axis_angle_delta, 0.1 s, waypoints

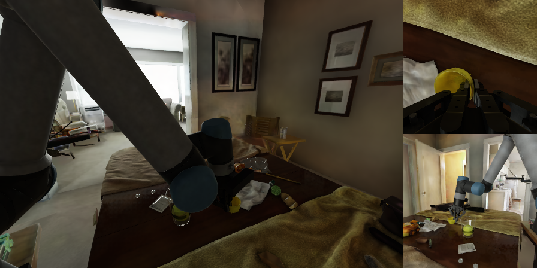R 537 -101 60, 21 -1 -98, -98 3 -21, 5. Camera 191 -365 435, 63 72 -28, 75 -66 0

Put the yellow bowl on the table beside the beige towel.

position: -0.1 -0.1 -1.3; rotation: 0.03 -1.00 0.01 0.1; gripper: 0.0
